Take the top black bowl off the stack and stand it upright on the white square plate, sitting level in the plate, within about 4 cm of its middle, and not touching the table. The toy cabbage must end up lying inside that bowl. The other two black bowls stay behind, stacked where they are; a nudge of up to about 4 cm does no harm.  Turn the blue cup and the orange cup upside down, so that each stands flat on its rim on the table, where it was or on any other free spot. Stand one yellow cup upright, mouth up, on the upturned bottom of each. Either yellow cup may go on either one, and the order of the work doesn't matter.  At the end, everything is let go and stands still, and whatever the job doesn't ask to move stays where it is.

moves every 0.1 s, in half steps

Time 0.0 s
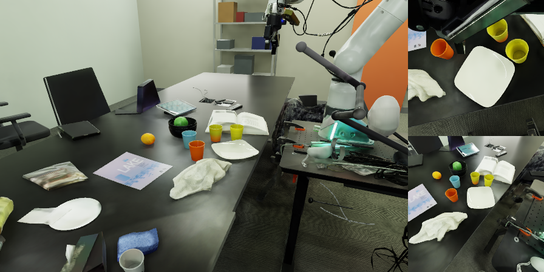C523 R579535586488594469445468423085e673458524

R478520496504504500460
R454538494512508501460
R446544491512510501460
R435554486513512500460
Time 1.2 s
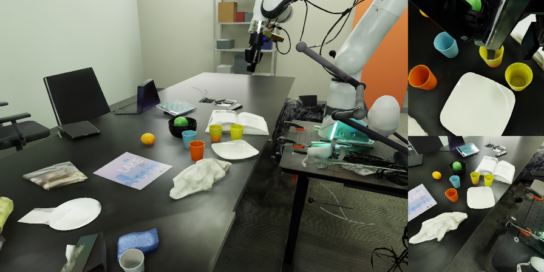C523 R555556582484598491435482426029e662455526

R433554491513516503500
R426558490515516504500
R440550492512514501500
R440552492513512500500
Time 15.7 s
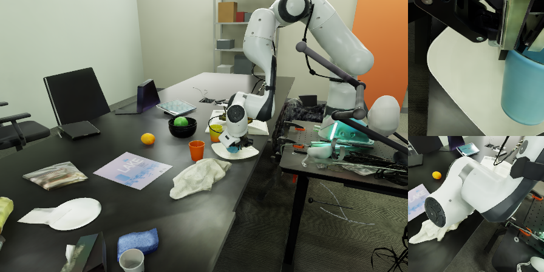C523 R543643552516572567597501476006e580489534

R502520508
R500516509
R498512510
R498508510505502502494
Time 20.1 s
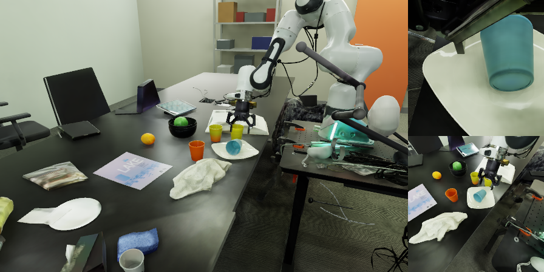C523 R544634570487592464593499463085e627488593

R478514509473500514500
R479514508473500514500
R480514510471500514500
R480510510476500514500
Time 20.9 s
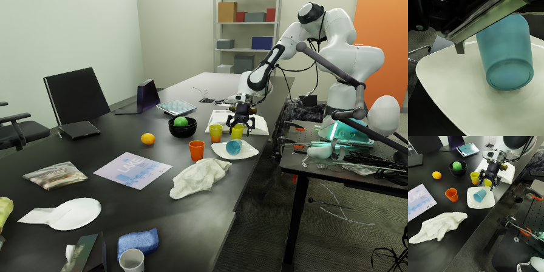C523 R543637571481585450593498462085e636500602

R485494505496498506500
R490496507
R496500506
hold
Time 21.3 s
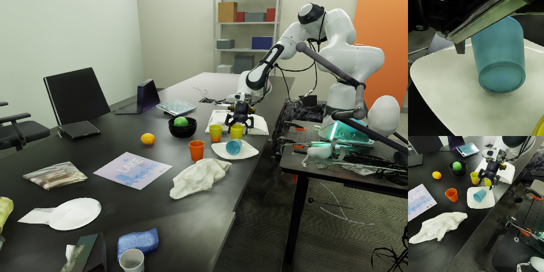C523 R541637572480584449593500463085e636501603

hold
hold
hold
hold
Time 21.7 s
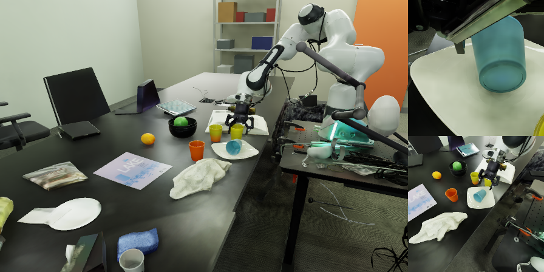C523 R541637572479583449593500463085e637501603

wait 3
R497518486502498499500
R495534473
R494544467
R491550469
R488548477
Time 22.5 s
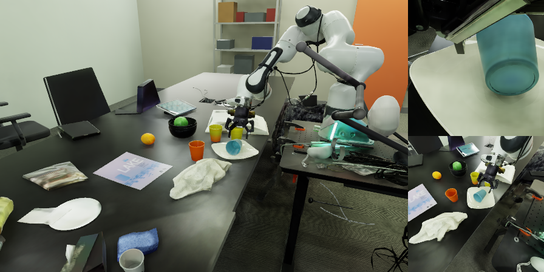C523 R541641567481583447593499464085e633504604

R488544486
R489538492
R488534495
R489532496506500499500
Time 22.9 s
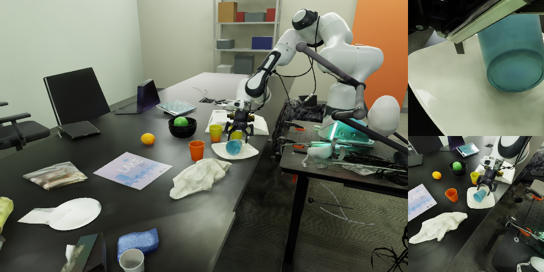C523 R540645564481582447593499464085e630507604

R491530496506500499500
R491530496507500501500
R491528496507502501500
R493524499505502502500
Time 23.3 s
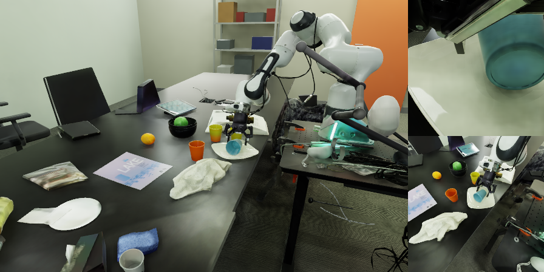C523 R540647563481583447594499465085e628508604

R494520501505502502500
R496516504505502502500
R496514504507502501500
R497514504507502501500
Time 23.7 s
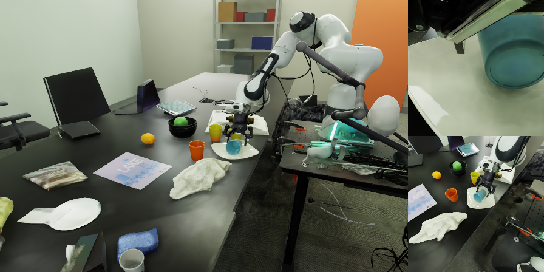C523 R539648563481583447594499465085e628509604

R497514504507502501500
R498512501
R500506500
hold
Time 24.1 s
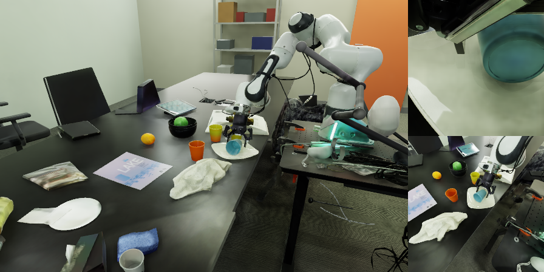C523 R539649563480584449593500464085e627509604

hold
hold
hold
hold
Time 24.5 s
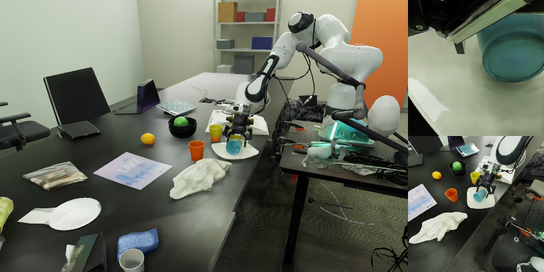C523 R539649563480584449593500464085e626509604

R502498499500500500460
R502498499500500500460
R502498499500500500460
R502498499500500500460
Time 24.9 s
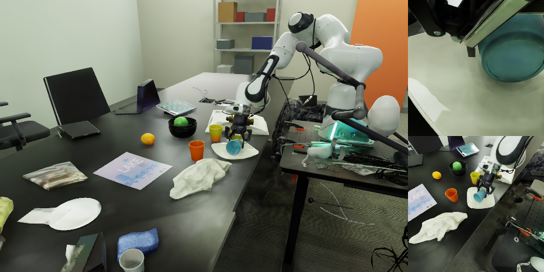C523 R539649563480584449593500464065e626509604

R502498499500500500460
R502498499500500500460
R502498499500500500460
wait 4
R501470502
R499442503
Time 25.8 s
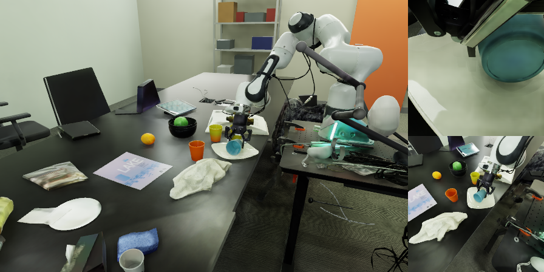C523 R538649563480584449593501464065e626508604

R477404507513496500490
R461378511526490498490
R445372515539486494490
R437378516549484491490
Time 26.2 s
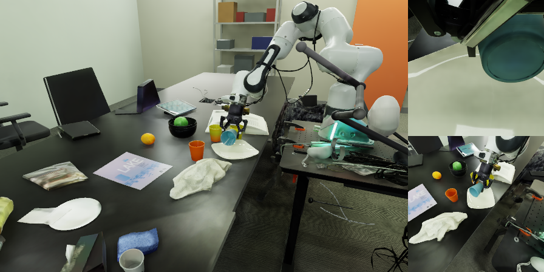C523 R530634564478588457594507466065e625497598

R432402516557482489490
R431422519559482488490
R453450522545488491490
R446462532543490492490
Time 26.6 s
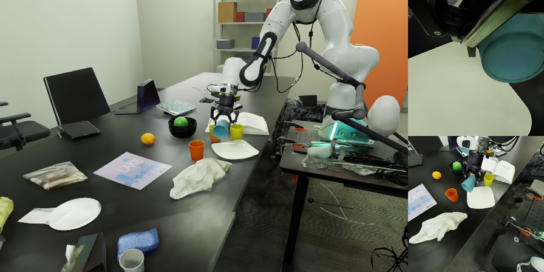C523 R520623563483596479596512476065e613482580

R439472540544488494490
R428480543550488493490
R415480536553488494490
R408482531555488494490
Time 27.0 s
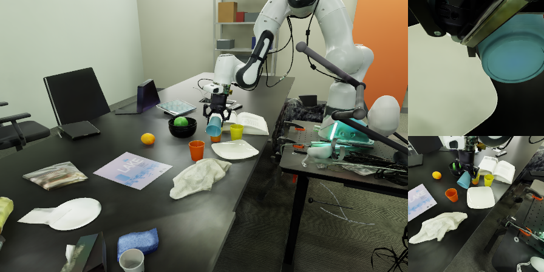C523 R510620567484599501598516487065e603478568

R405482530555488494490
R404488533555488494490
R404494535554488495490
R404502535554488495490
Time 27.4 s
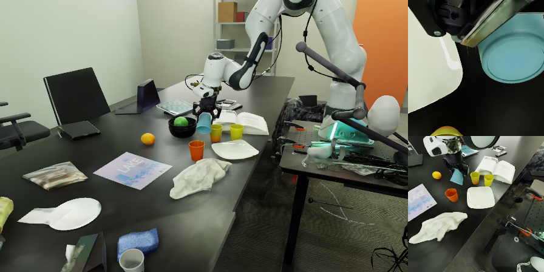C523 R497616569484595527599517499065e594479556

R401512534554488495490
R400524533554488495490
R397528532552490496490
R395534531552490496490
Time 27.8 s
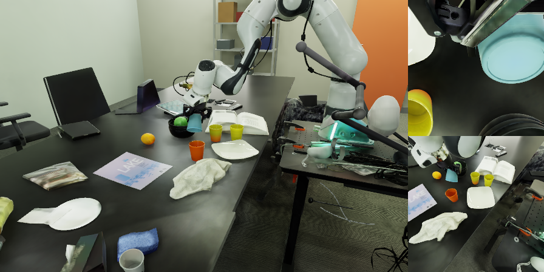C523 R485616572481585549598515511065e585485547

R393536532553490498490
R392540530555488497490
R394546529555488497490
R395556528555490497490
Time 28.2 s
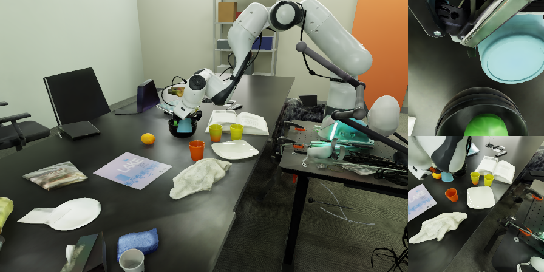C523 R473617575477572566597511521065e577494540

R397566527553490498490
R420560523539494498490
R426572522538494499490
R433572523535496498490
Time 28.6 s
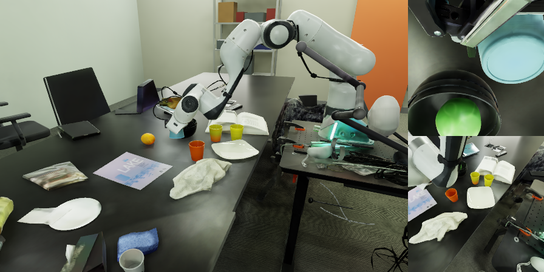C523 R462624576473557578596505529065e569510533

R436572524533496499490
R450562516526498498490
R464560514521498498490
R475556513516500496490
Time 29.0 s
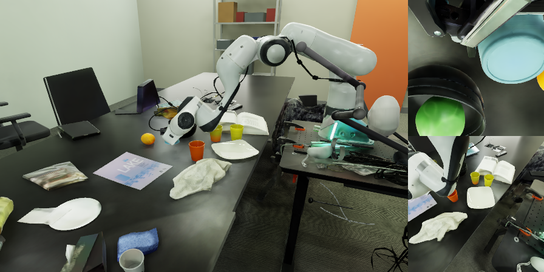C523 R455632578470546583595503532065e566526530

R482550513513500495490
R487546513511502495490
R493542513509502495490
R496532511508502494490
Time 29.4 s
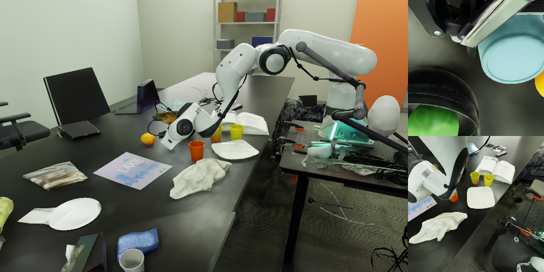C523 R452636578469544584595503532065e565533529

R500532509508502494490
R502532508508502494490
R505534509507502492490
R505536509507502492490
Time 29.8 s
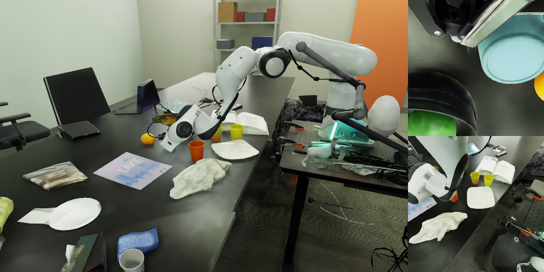C523 R452638578469544584594503533065e565536529

R505532511505502493490
R507526510505502493490
R507522510505502493490
R506520508505502493490
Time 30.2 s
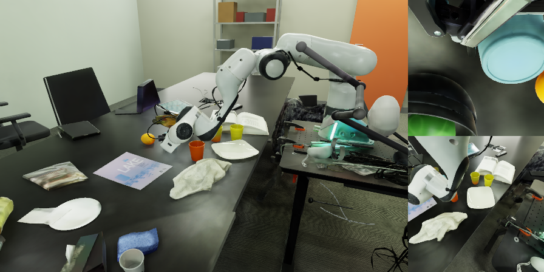C523 R452639578469544585594503533065e565538529

R506520508505502493490
R506520508505502493490
R508518507504504496490
R504514504
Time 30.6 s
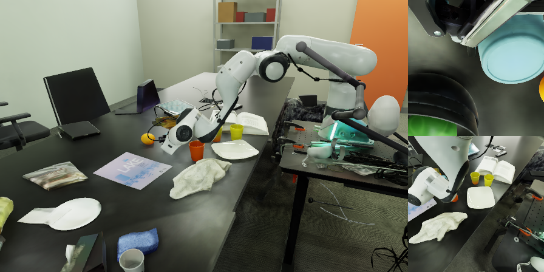C523 R452641579470542586594500533065e565540529

R503508501
hold
R504502498
R505502497
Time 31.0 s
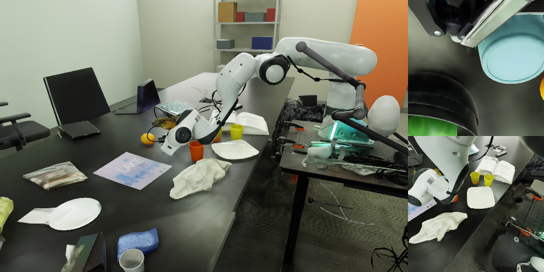C523 R452642580471541586595500532065e566543529

R505502497
R504502498
R504502498
R504502498
